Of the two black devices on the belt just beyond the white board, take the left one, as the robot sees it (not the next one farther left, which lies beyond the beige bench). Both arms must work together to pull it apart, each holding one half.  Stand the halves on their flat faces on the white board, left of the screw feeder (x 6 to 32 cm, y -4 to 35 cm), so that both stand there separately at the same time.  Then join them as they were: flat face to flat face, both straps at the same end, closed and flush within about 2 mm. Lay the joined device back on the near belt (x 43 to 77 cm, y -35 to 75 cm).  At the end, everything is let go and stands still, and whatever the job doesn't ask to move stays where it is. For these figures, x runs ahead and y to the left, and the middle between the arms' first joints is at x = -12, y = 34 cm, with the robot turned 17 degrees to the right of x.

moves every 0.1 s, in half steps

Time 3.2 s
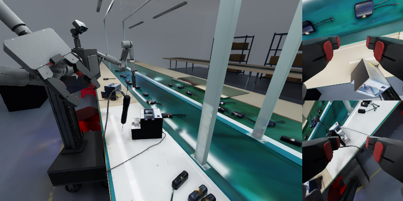C522 R424547389556582507461535415106e356506336 L448601627502600501512501401106e413539658

R500484530504494504500 L518500473500510496500
R501468560508490506500 L541500450498520492500
R503454588512486507500 L562502420495530488500e523478481
R502446606515482509500 L575502408497534486500e526474472
R501440616515480511500 L582502399497536486500
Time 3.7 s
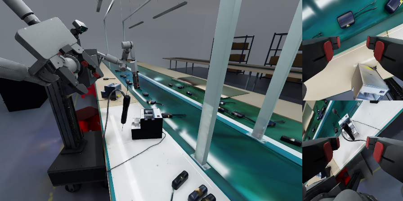C522 R425537409549584523468541415106e356494340 L460602609510600497487499401106e418537652

R501440618515480513500 L582502397497538486500
R503444622515478513500 L582500395495540484500
R505448624517478511500 L582500395495540484500
R515468625517478511500 L582502397497538486500
R523488625517478513500 L582502399497538486500e526512432
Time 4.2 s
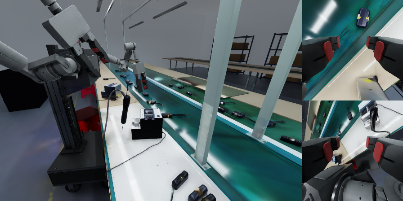C522 R428524442532584544479552417106e364477348 L480603582519598488452499412106e426536638

R524500611515482511500 L571500412495532486500e519516439
R524504597513484509500 L562500424495528488500
R518504577508486508500 L551500443497522490500
R516504563506488506500 L541500454500516492500
R506502536504494504500 L525500477500508496500e504506474
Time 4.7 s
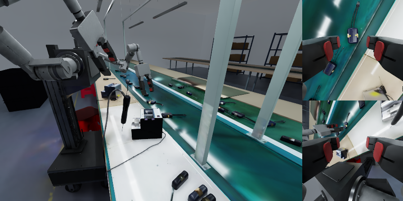C522 R434525462520581555484558420106e375470353 L493604564523595481434501425106e430537627

R499500510 L512498495e501510486
R496500500 L506498504
L506500504
R496500502 L506500504
R496500502 L506498504
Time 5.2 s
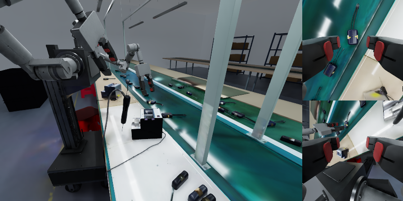C522 R434525463519581555484558420106e376469353 L493604564523595481434501425106e430538625

L504498502
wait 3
L510528503504498506500
L518556507511496513500
L520564503511496513500
L520560497509498512500
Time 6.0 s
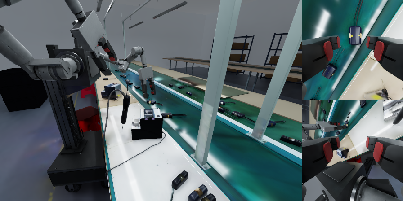C522 R434525463520581555484558420106e376469353 L497615565516598487436500423106e431536618

L516550497507498510500e507494446
L514542493506498508500e503496450
L510534491504498506500
L508528494
L504514498
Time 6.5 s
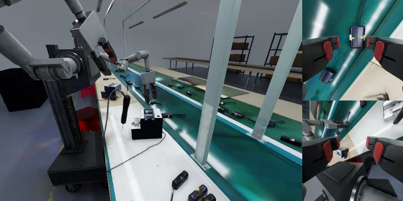C522 R434525463520581555484558420106e376469353 L500623564511599491437500422106e432534608

hold
hold
hold
L502508504500500500495
L504518508500500500495
L504520508500500500491
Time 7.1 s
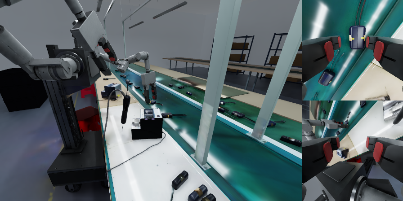C522 R434525463520581555484558420106e376469353 L501626564511599491437500422095e432535608

L505518510500500500491
L504510506500500500491
L502502502500500500491
L500500500500500500491
L500500500500500500491
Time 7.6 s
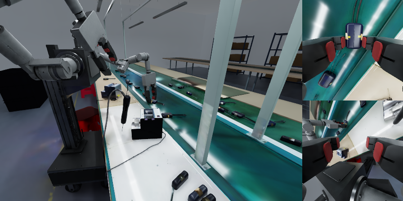C522 R434525463520581555484558420106e376469353 L502628565511599491437500422061e432536609

L500500500500500500491
L500500500500500500491
L500500500500500500491
L500500500500500500491
L500500500500500500491
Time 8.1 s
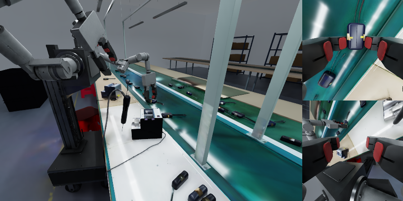C522 R434525463520581555484558420106e376469353 L502628565511599491437500422039e432536609

L500500500500500500491
L500500500500500500495
L500500500500500500495
L500500500500500500495
L500500500500500500505
hold
R510506527 L490472505492496504490
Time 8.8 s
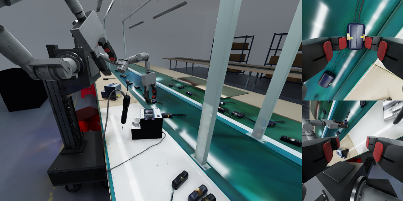C522 R434525464520581555485558420106e377468355 L501627565510599490438499422039e432536610

R519514557502498500500 L482444509486492507490
R529522584502496502500 L466418506476488509490
R536526600502496504500 L452404503469484512490
R538528610504496504500 L434404498465480516490
R538530612504494502500 L423408488461480516490
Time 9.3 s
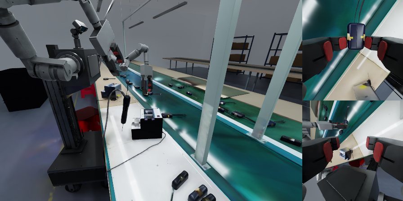C522 R442531488516580558486560421106e387459367 L489605566503594466450472418039e430535624

R539532614504494502500 L419412485459480516490
R539532616502496504500 L415414487461478516490e475552546
R539532614502496504500 L417412483461480516490e472556536
R539532614504494502500 L417416483461480516490
R536532612504494502500 L419416487463480516490
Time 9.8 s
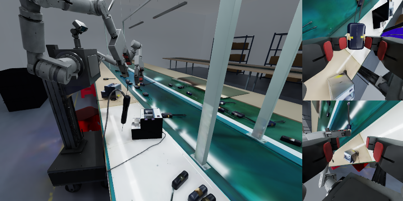C522 R452538515513578561488562423106e402454387 L469584562500578438470441425039e424546636

R536530608502496504500 L419418487463482516490
R531528594502496504500 L431430486467484514490
R525526581 L441440487473486512490e460542536
R520520565502498502500 L451452491478488509490e462532536
R517516553 L459460492480490507490
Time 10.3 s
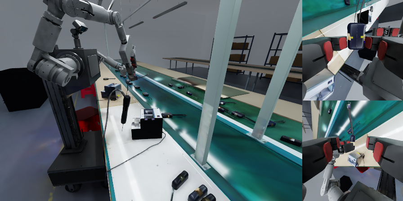C522 R459544538509577563489564424106e416457407 L452566559502559419488420441039e414558644

R510510527 L480480495490496505490
R502504508 L494494498
hold
hold
hold
R495520512498498502500
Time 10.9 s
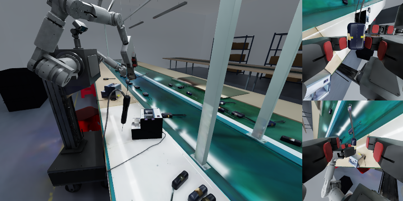C522 R461545542509576564489565424106e417458410 L450564558503555417491417445039e413560644

R490538527
R490546531498500502495
R494542530500502502495
R497536526500502502492
R499530522500500502492
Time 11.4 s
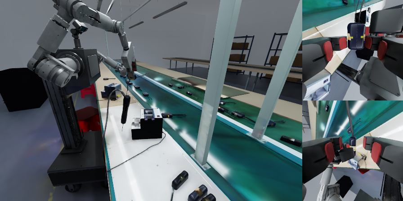C522 R459555549507577563487563424092e420460418 L450564558503555417491417445039e413560644

R501524520500500500492
R503520516500500500492
R501510510500500500492
R500504502500500500492
R500500500500500500492
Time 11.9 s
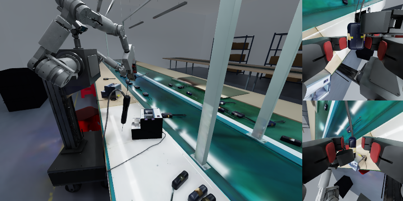C522 R459559552507577563487563424058e421462420 L450564558503555417491417445039e413560644

R500500500500500500492
R500500500500500500492
R500500500500500500492
R502500500500500500492
R500500500500500500492
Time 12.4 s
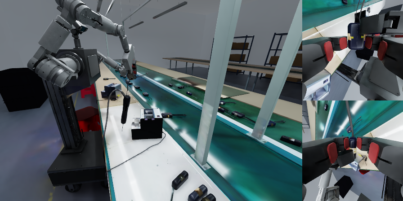C522 R459558552507577563487564424026e421462420 L450563558503555416491417445039e413560644

R500500500500500500492
R500500500500500500492
R500500500500500500495
R500500500500500500495
L502500500500498500472
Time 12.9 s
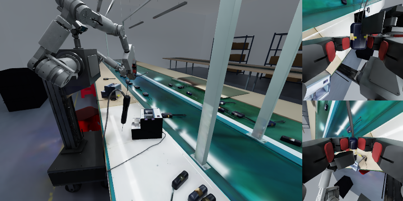C522 R459558552507577563487564424006e421462421 L450563557503555416490417446040e413560644

L500500500500498500472
L500500500500500500472
R500500500500500500506
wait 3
R500504504500500500490 L500496498
R500508508 L500492494
R503510510 L499490490
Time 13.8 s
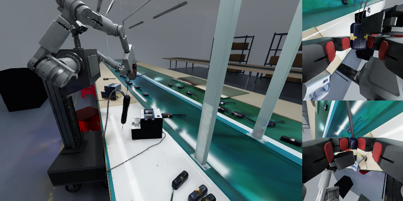C522 R459559553507577563487563424004e421462421 L450563558503555417491417445040e413560644

R503512510 L499488490
R500508504 L500492494500500500540
L500496496498500500540
L498498498498500498540
L498498500500502498536
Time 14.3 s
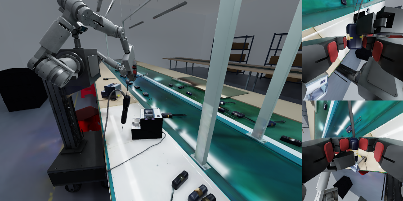C522 R460561554507577563487563423003e422463422 L450561556504555416491417445082e413559644

L500500500500502500540
L500500498500500500513
L500498500500500500506
L500500500500500500505
hold
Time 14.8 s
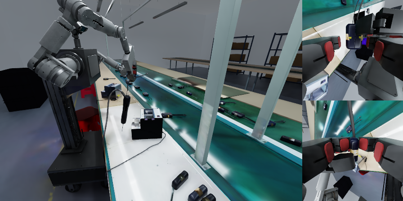C522 R460561554507578563488563423003e422463422 L450561556504555416491417445106e413558645

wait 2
R496482508508498500498 L495474518504500500500
R493464516516498499498 L490448537510500499500
R490438527528498496498 L483426557492500500500
R486422533534496496498 L478412571470502502500e460484564
R486404541542496496498e520512431 L473410580460502504500e446500567
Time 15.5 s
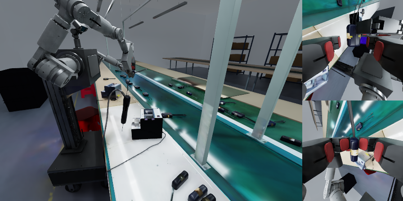C522 R456548560507562578491578439003e424463412 L446545569502546411492411454106e411551653

R482398543546494495498 L471406582458502504500
R481392545548494495498 L468404576454502503500
R481386549550494495498 L468404570450504503500
R481394545548494495498 L471414554454504505500e461524520
R484406539544496497498 L472422538460502502500e465530514
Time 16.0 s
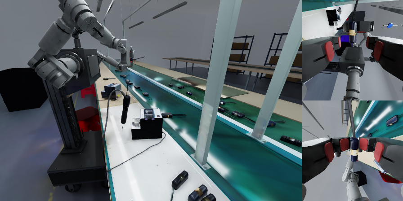C522 R451520572504524597497597477003e433472400 L438521586499506400494400494106e401555661

R488422533536496498498 L477432523470502502500
R488432529530496498498 L481438513480502501500
R491460517518498499498 L490460493492500500500
R496482508508500500498 L495478476502500500500
R498494502 L499492484
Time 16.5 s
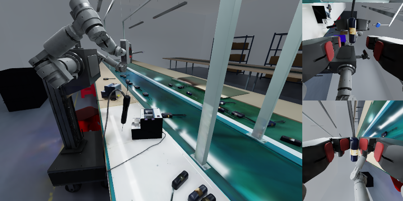C522 R449509577502506600499600494003e440481401 L435510586498495400495400505106e399557661

R500498500 L500498496
hold
hold
L507500490502500500460
L515502481506500500460
L513502485506502500460
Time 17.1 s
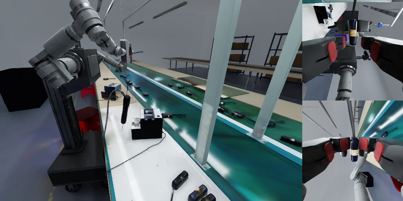C522 R449509577502505600499600495003e440481401 L436510584498497400496400503070e401556661

L509500489504502500460
L506500494502500500487
L502500498500500500483
hold
hold
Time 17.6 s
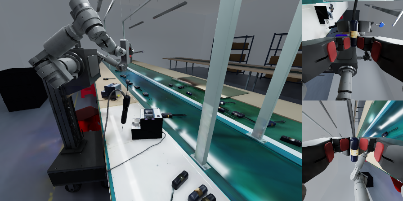C522 R449509577502505600499600495003e440481401 L437510583497499400495400501008e402554661

hold
hold
L500500504
R500500496 L500500506
R500500494 L500500508
R500500496 L500500508
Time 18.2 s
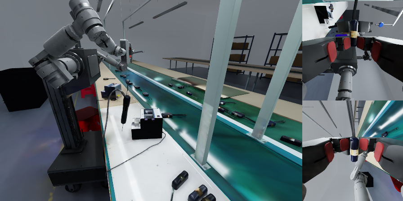C522 R449509576502505600499600495003e440481400 L438510584497499400495400501008e402554661

L500500504
hold
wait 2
R501502478 L499502518
R501504454498502500498 L500502536
R506532434484510503498 L503532518516504495497
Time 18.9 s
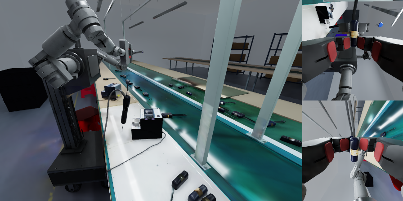C522 R449511570503508600498600492003e436479396 L438511588496501400495400499007e402550662

R508560423472516506498 L504562494529510490497
R511578413464522506498 L504586468539514486497
R511592409458524506498 L505596448543516483497e522460499
R509596407456524507498 L505602440545516481497e520466495
R511596407458522506498 L505602440545516481497
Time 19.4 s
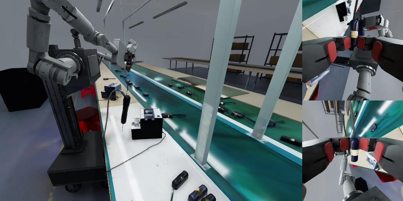C522 R451533547520542589487591460003e406454393 L439535577486538409479409465006e409539661

R511598407458514504498 L505602442545516481497
R511600407456508505498 L507602440545516481497
R511598407456504507498 L507602440545516481497
R509598407456500507498 L507602440545516483497e543476447
R509600405456494507498 L507602440545518483497e546476435
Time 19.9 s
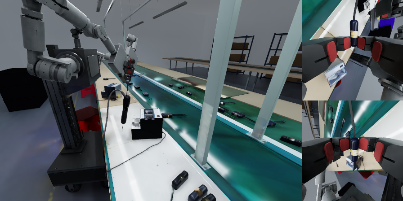C522 R453558523521573565481568429003e396449398 L440562562483574435458435437006e421534647

R509602405456490507498 L507602440545518481497
R509602407456486507498e545510546 L504602438545516481497
R509602407456484507498e551514553 L504602438545516481497
R507602405456482509498 L506600438545518481497e538498364
R509602405456482509498 L506600438545518481497e527502350
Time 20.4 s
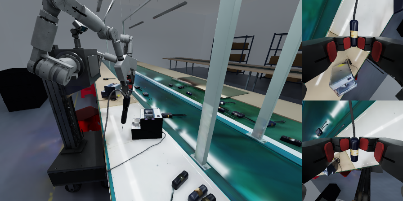C522 R456585498509594533489534406003e409454410 L441589546490596473439473426006e431531620

R509602407456482509498 L505596442541516484497
R507600409456482509498 L505594448537514484497
R504596424464486508498 L504584462527510488497
R503592440472488506498 L502576472518506493497e486546427
R502582464484492503498e552546525 L503568486510502495497e483562455
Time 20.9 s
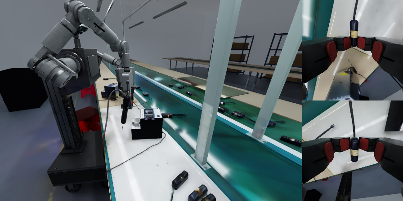C522 R458610479501600503501503400003e422464426 L442612536499600499431499428005e431535594

R501574482492496502498e548544507 L498560492
R502562492 L498550498
R500552500 L500542500
R498540500 L500534500e490538495
R500534500e527526490 L500528500e487536491
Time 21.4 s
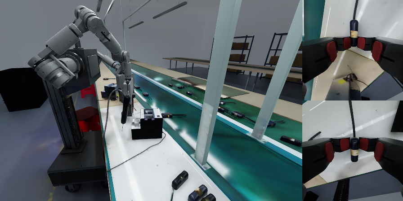C522 R458624478500600500502500400003e430471429 L442624536499600500431500428005e429545593

R500518500500500500540e527522482 L500514500500500500540
R500504500500500500540 L498502498500502500540
R500498500500500500540 L500498500500500500540
R500498500500500500540 L500498500500500500540
R500498500500500500540e513510483 L500498500500500500540
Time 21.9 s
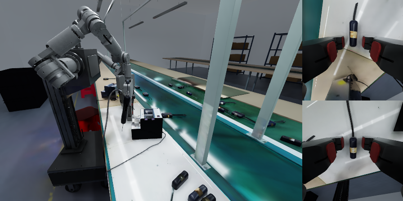C522 R458625478500600500502500400089e433474427 L442625536499600500430500428088e428547592

R502496500500500500527e517512481 L500496500500500500527
R502496500500500500512 L500496500500500500513
R500494500 L500494500
R498494500 L500494500
R500494500e511510483 L500494500
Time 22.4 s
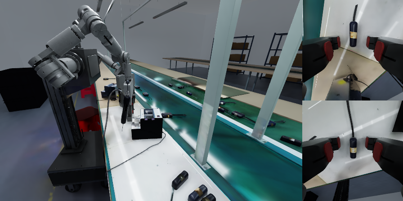C522 R458624478500600500503500400106e435475425 L442623535500600500430500428106e428546592

Re513510485
hold
hold
hold
hold
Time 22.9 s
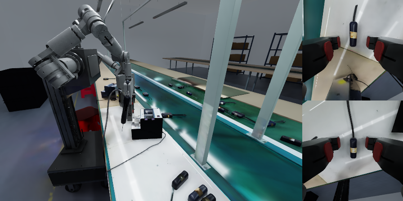C522 R458623478500600500502500400106e436476423 L442623535500600500430500428106e428546592

hold
hold
hold
R492506498500500500495 L498506500500502500495
R484514497500498500495 L498514502500504500495
R486512499500498500491 L500510504500504500491
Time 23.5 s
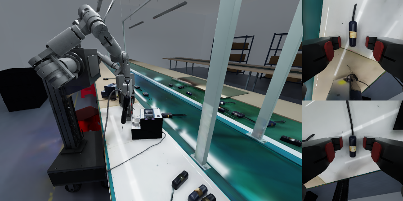C522 R456625477499600500503500400087e436476423 L442624535499600500429500429104e428547592

R492506498500500498491 L498506502500504500491
R496504500500500498491e509510489 L498504500500502500491
R500500500500500500491 L500500500500500500491
R500500500500500500491 L500500500500500500491
R498500498500500500491 L500500500500500500491
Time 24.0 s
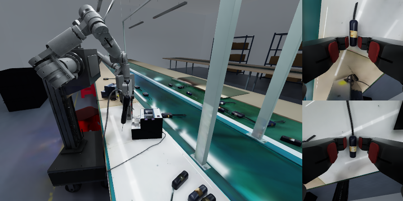C522 R456625477500600500503500400055e437477422 L442624535499600500428500430043e428547593

R498500500500500500491 L500500500500500500491
R500500500500500500491 L500500500500500500491
R500500500500500500491 L500496500500500500491
R500500502500500500491 L500496500500500500491
R500500500500500500491 L500498500500500500493
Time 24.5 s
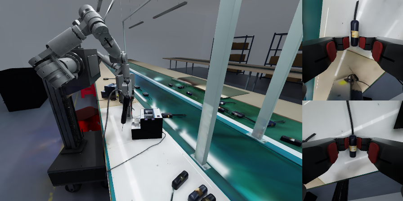C522 R455626477500600500503500400033e437477422 L442624535500600500428500430024e428547592

R500500500500500500491 L500500502500500500491
R500500500500500500491 L500500502500500500495
R502500500500500500495
R500500500500500500496
hold
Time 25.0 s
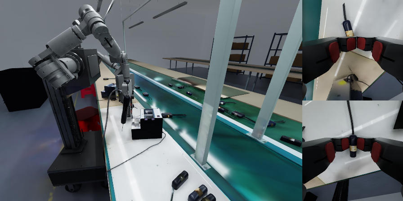C522 R456625477500600500503500400005e437477421 L441624535499600499428499431002e428547592

L500500500500500500505
R500500500500500500505
hold
L500490500500500500490
L500478500
L502474500500496500540
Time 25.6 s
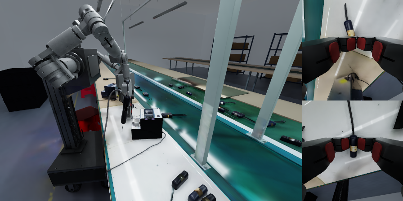C522 R456625477500600500503500400003e437477421 L442621536500600500428500430005e429546592

L502472500500492500540
L504482502500480500540
L504494502500470500540
L504498502500468500540
L504498502500470500532
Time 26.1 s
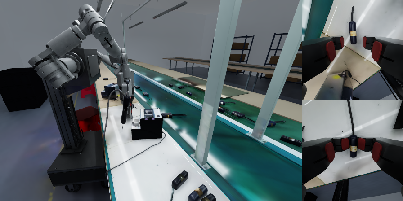C522 R456625477500600500503500400003e437477421 L443618536500600500445500416090e429544591

L504502500500482500532
L502508500500490500510e502494506
L502514500e502500508
L500520500
L502516500
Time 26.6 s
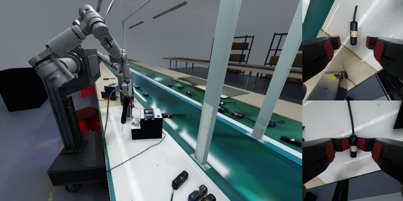C522 R456625477500600500503500400003e437477421 L443620536499600500452500412106e429545592

L500516500
L500508500
hold
hold
hold
L500508498502502498495
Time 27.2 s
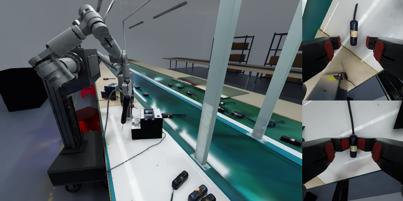C522 R456625477500600500503500400003e437477421 L443622536499600500452499412106e428546592

L502516496502504498495
L500514496500504500491
L500508498500502500491
L500504500500500500491
L500504498500500500495
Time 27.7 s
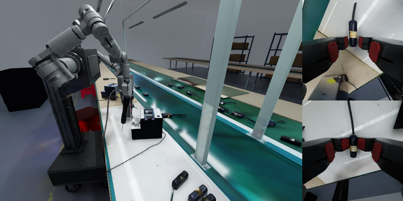C522 R456625477500600500503500400003e437477421 L443625535500600500450500414065e428547592

L500504498500500500491
L500504500500500500491
L500502500500500500491
L500502500500500500491
L500502500500500500491e496512496
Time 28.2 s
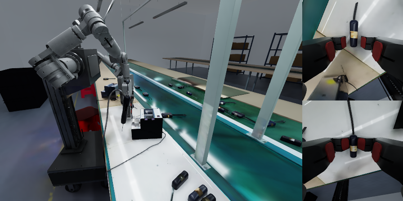C522 R456625477500600500503500400003e437477421 L443626535500600500450501414038e428548592

L500502500500500500491e496512496
L500502500500500500492
L500502500500500500495
L500502500500500500495
hold
